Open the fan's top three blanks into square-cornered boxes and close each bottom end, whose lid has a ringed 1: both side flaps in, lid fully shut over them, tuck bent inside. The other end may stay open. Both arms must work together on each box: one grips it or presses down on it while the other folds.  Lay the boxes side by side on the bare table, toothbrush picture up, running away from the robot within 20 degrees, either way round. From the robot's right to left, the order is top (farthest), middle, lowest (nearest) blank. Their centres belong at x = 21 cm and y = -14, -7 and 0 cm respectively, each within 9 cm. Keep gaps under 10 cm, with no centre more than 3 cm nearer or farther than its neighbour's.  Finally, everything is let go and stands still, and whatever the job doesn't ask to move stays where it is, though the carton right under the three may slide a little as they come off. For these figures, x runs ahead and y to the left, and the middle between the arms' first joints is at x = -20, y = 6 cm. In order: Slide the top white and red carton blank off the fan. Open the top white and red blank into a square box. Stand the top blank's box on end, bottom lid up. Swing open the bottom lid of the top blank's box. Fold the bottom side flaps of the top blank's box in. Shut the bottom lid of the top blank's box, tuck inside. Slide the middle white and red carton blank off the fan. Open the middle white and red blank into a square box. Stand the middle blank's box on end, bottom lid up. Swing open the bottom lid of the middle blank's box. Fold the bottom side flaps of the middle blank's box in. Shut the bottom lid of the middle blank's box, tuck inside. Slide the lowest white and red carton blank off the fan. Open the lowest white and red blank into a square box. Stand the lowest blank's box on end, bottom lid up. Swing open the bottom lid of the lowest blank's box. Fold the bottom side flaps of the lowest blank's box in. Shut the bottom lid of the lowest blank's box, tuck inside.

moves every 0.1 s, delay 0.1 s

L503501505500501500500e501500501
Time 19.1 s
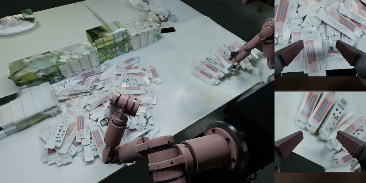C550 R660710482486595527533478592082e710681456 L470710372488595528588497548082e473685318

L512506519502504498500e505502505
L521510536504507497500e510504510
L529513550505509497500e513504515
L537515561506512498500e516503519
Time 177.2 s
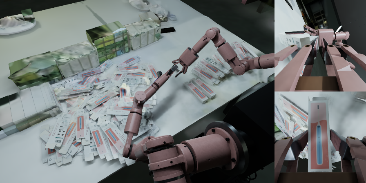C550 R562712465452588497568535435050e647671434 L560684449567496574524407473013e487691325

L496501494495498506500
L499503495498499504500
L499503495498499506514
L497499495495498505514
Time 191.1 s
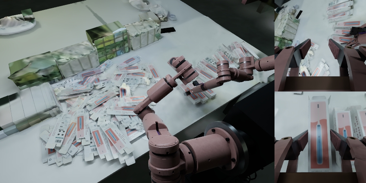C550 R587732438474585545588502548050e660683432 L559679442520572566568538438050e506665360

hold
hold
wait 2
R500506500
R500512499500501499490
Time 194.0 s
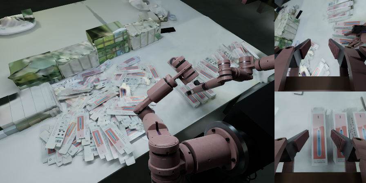C550 R588728438475586545588500547058e658682432 L559679442520572566568538438050e506665360

R499490500500500500487
R500487500500500500487
R500486500500500501491
R499486500
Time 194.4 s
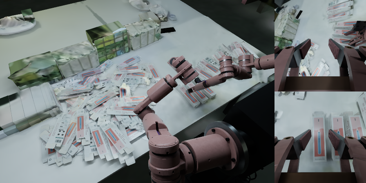C550 R588723438475586545588501547046e656680433 L559679442520572566568538438050e506665360

R499490500
R499496500
hold
hold
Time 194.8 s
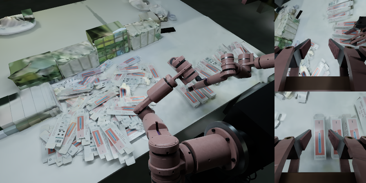C550 R588720438475585545588501547046e655678433 L559679442520572566568538438050e506665360

hold
hold
hold
hold
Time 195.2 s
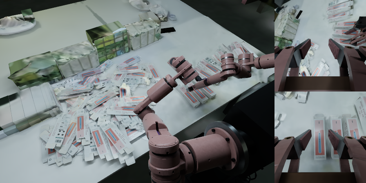C550 R588720438475585545588501547046e655678433 L559679442520572566568538438050e506665360

hold
hold
hold
hold
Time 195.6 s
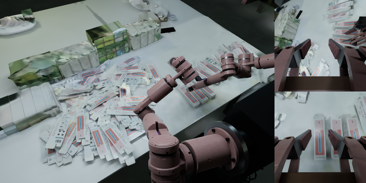C550 R588720438475585545588501547046e655678433 L559679442520572566568538438050e506665360

hold
hold
hold
hold
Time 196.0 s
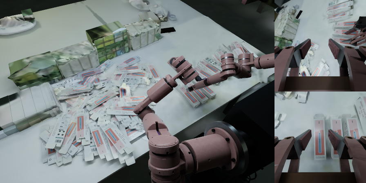C550 R588720438475585545588501547046e655678433 L559679442520572566568538438050e506665360

done
